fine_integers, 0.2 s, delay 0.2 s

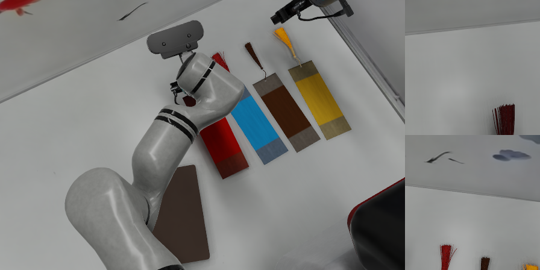R 474 -188 196, 40 6 -92, 17 -99 1, 29. L 479 37 85, 42 -10 -90, -16 -99 3, 5. Camera 169 172 806, 24 -13 -96, -48 -88 0
47411,-18807,19586,-30392,-2551,-6344,2892,47869,3715,8452,29899,-2361,6667,461

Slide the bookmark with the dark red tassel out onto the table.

47414,-18781,19606,-30391,-2551,-6339,3000,48650,3825,5882,29776,-1990,7584,0
